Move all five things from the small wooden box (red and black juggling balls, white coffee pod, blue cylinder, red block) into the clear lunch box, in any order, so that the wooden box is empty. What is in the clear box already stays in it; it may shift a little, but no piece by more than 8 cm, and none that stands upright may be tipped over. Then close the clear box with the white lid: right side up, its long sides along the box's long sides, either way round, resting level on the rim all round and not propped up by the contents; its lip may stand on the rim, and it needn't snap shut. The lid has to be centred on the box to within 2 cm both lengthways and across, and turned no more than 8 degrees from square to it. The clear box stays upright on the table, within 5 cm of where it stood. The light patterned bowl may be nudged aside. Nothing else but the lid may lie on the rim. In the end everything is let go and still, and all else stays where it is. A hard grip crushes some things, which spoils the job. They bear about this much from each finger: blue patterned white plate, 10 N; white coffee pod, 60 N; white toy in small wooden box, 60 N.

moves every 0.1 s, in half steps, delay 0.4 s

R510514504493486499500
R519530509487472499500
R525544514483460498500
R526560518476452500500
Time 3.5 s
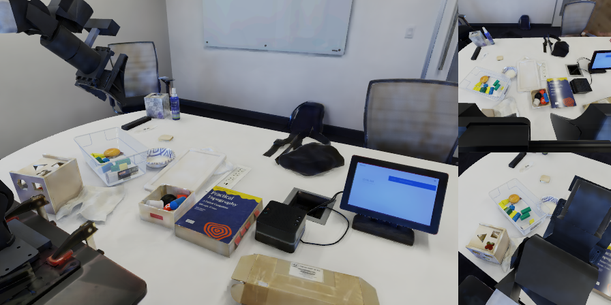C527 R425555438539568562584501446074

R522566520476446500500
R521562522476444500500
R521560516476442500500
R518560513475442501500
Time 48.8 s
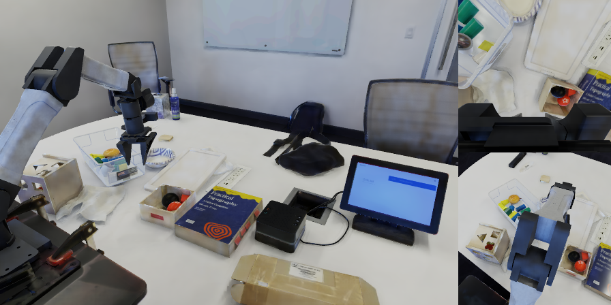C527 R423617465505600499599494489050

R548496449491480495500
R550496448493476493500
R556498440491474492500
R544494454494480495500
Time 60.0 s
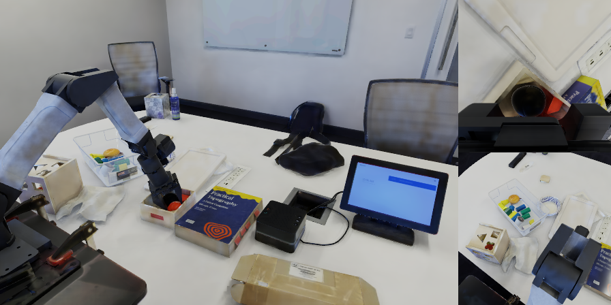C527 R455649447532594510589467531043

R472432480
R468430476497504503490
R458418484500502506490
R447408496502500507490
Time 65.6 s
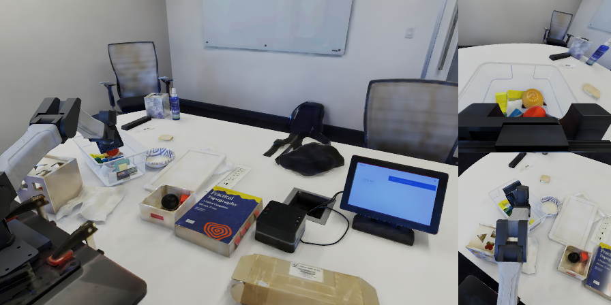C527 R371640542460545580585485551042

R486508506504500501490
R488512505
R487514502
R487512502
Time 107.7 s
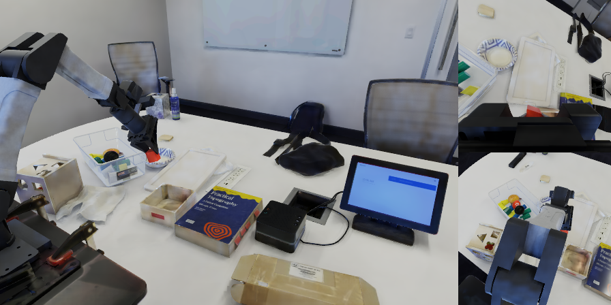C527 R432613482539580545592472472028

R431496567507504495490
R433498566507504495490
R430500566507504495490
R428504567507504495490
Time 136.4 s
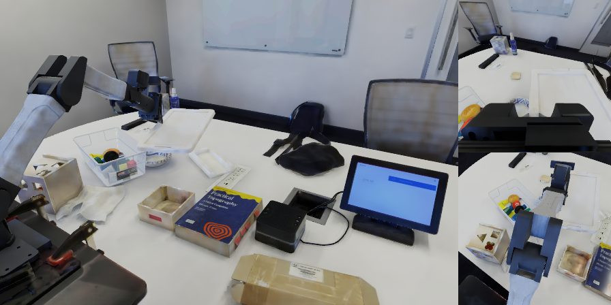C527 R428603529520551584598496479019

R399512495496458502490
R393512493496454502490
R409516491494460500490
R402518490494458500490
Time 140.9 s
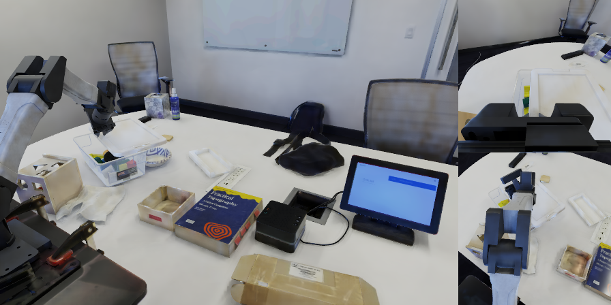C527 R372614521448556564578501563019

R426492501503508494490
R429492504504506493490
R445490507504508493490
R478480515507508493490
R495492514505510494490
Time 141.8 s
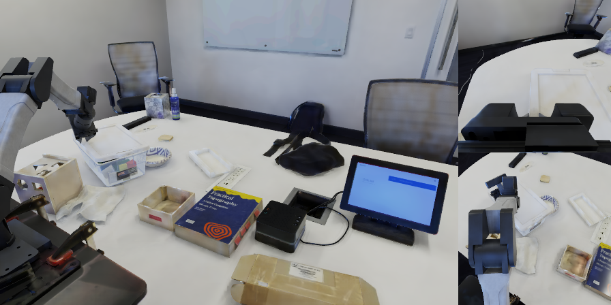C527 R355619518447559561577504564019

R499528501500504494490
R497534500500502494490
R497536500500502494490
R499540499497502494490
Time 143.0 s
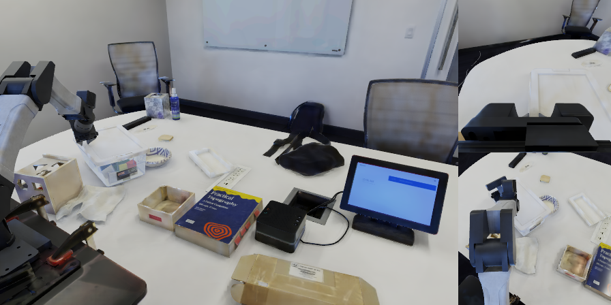C527 R355622520448557564578502562019

R496518496
R496518496
R500506500
hold
hold
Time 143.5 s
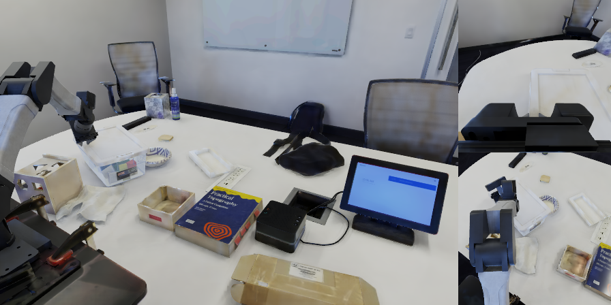C527 R354624519448558563577501563019

hold
R503500500499502499524
R503500500500502500524
R503500500499502499522
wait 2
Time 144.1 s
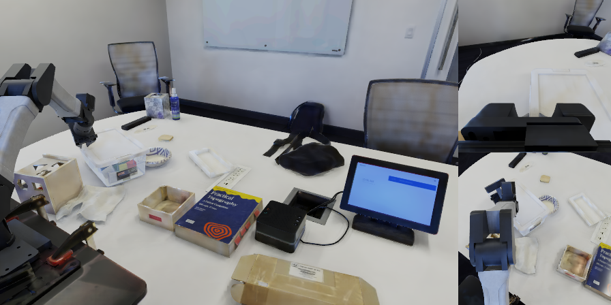C527 R354625519448558562577500564019

hold
hold
R500494500
R500486503501500501500
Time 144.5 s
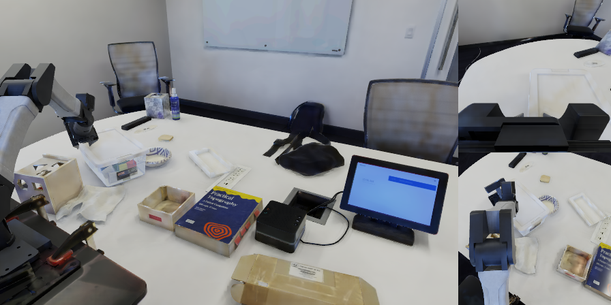C527 R354625519448558563577499564042

R500438508506500503500
R499392513511500502500
R506354514514500502500
R507358517516500503500
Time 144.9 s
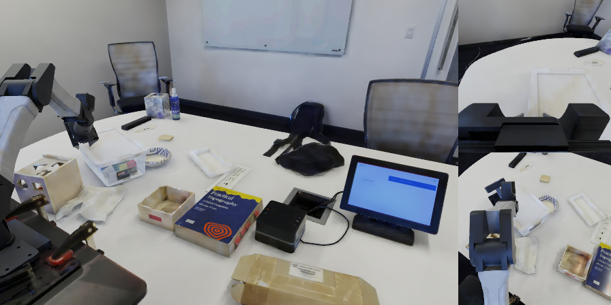C527 R354625519449559562577500564042

R512330522521500503500
R522352496517498502500
R529380467509496502500
R530406452504494501500
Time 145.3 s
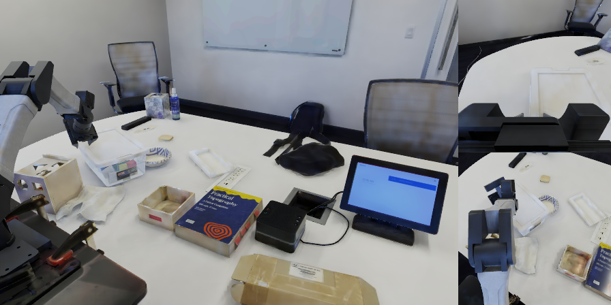C527 R354621518449560561577501564042

R531436447500494503500
R531464450496496504500
R526478453496496504500
R521478459496498504500
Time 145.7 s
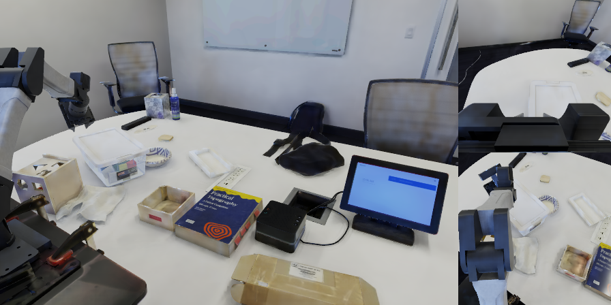C527 R355605519449556565577496564042

R517468467
R514458472503498506500
R516452477506498505500
R519452476506498505500
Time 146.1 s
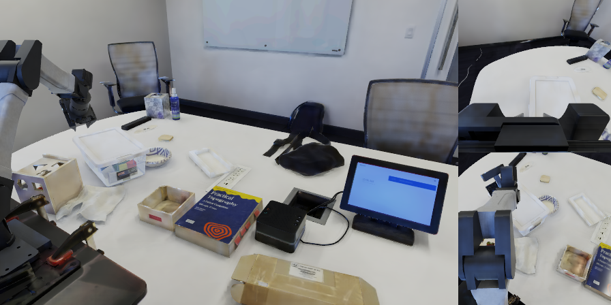C527 R359604513449559563577498564042

R519454476506498505500
R515456481506498505500
R511456485506498505500
R505454488509496505500
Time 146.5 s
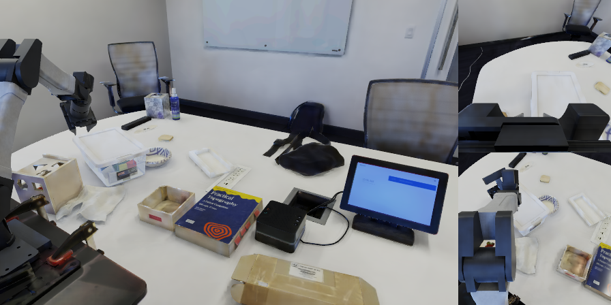C527 R360606510450561561577500563042

R505454488509496505500
R505454488509496505500
R505452491509496505500
R504454498509498505500
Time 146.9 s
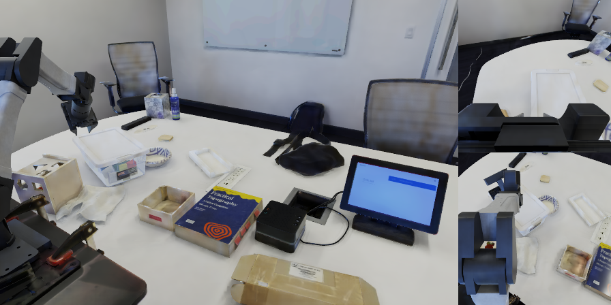C527 R362606509450562561578501563042

R503464503507498504500
R500484500
R497502497
R499510499
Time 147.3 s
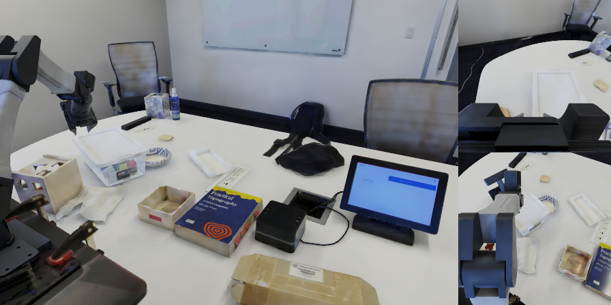C527 R362603507449561561577501563042

R500508500
R500506503
R500506503
R500506503
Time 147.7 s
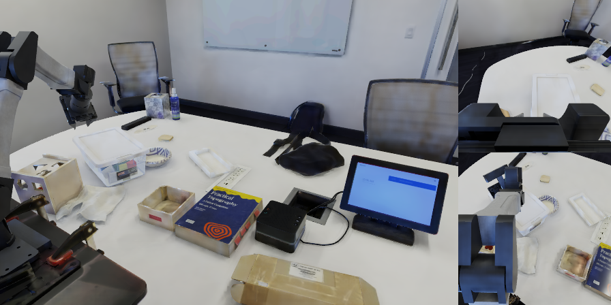C527 R362599507448558562577500564042

R500506503
R500506503
R500504503
R501504501
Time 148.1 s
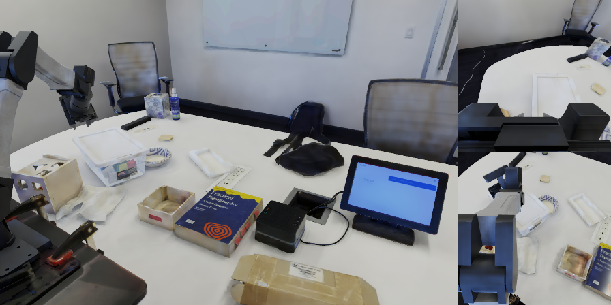C527 R362600507448558562577501564042

R500504503
R501504501
R499504501
R501504501
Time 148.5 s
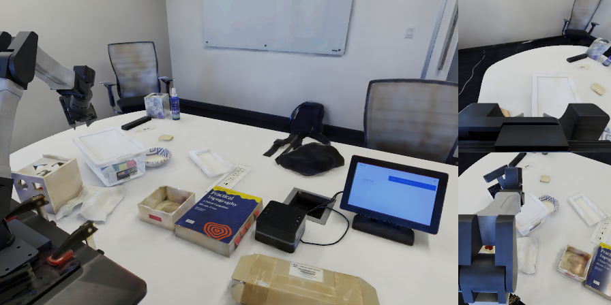C527 R362600507448558562577501564042

R500504503
R501504501
R500504503
R499504501
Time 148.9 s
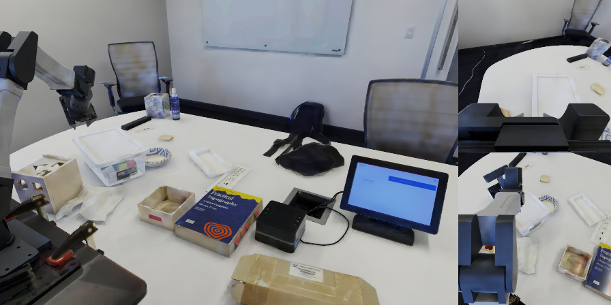C527 R362600507448558562577501564042

R501504501
done
